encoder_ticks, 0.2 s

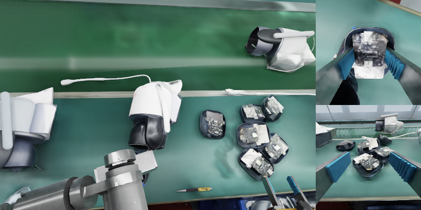R joints 48 -95 82 124 -33 -13 -155, 292 -395 95, 94 -2 -33, -2 -100 0, 74. L joints -134 -107 158 -79 -40 108 87, 343 61 40, -6 -1 -100, -27 96 0, 52. Camera 328 33 651, 38 -11 -92, -6 -99 10
2590,970,2977,3456,1676,1903,285,74,527,832,3846,1151,1594,3277,3032,52

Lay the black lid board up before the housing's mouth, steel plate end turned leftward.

2592,964,2972,3456,1671,1900,282,74,538,822,3830,1152,1615,3290,3042,11
